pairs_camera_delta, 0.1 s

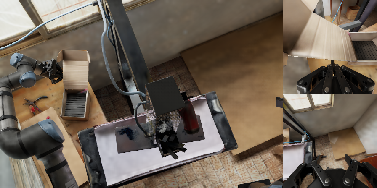R 571 13 1079, -6 -16 99, 99 -17 3, 88. L -448 -98 1635, 60 24 76, -1 95 -30, 0. Camera 1587, 0 -33 -95

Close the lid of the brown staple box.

L: position x=+5 y=-9 z=-18 rotation rx=+1.6 ry=+3.1 rz=-1.1 grip=-1
